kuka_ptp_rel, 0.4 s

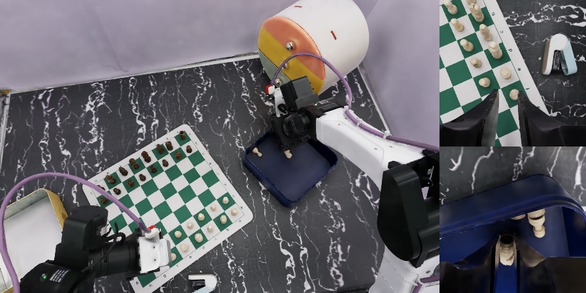R joints 9 121 85 -35 -2 -2, 433 -234 21, 34 8 -94, 22 -98 0, 16. L joints -21 73 39 -26 51 54, 201 107 103, 2 -83 -55, -100 -1 -2, 21. Camera 144 2 754, 39 -7 -92, -18 -98 0

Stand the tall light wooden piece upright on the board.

R: PTP_REL {A1 0.12, A2 0.01, A3 1.23, A4 -1.90, A5 0.13, A6 0.11}
R: GRIP(0.0)
L: PTP_REL {A1 -0.78, A2 -0.30, A3 -0.31, A4 2.76, A5 -1.33, A6 -2.74}
L: GRIP(47.6)
